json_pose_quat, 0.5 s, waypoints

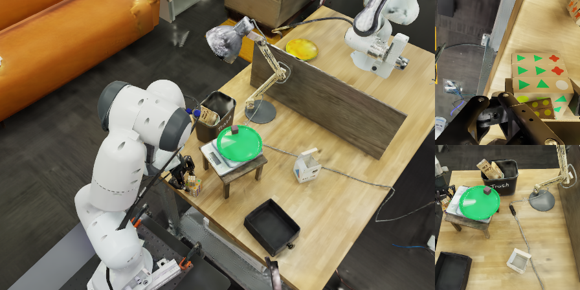R 376 64 44, 10 -45 -89, 97 24 -1, 56. Camera -133 -480 1295, 47 37 -80, 62 -78 0
{"arm": {"position": [0.376, 0.064, 0.044], "rotation": [0.183, 0.599, 0.766, -0.148], "gripper": 0.056}}

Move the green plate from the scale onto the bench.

{"arm": {"position": [0.368, 0.095, 0.129], "rotation": [0.161, 0.594, 0.778, -0.129], "gripper": 0.085}}
